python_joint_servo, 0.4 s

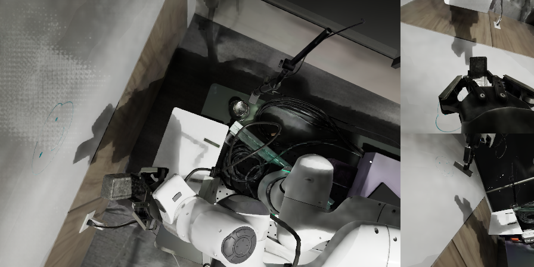R joints 6 -54 12 -153 -2 141 5, 413 112 524, 69 2 -72, -16 98 -13, 50. Camera 305 -14 1545, 1 -4 -100, -93 -37 0
arm.servo_j([0.098, -0.947, 0.209, -2.668, -0.033, 2.457, 0.082])
arm.gripper.move(0.050)

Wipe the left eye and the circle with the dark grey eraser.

arm.servo_j([-0.062, -0.927, 0.397, -2.532, -0.036, 2.687, 0.321])
arm.gripper.move(0.009)
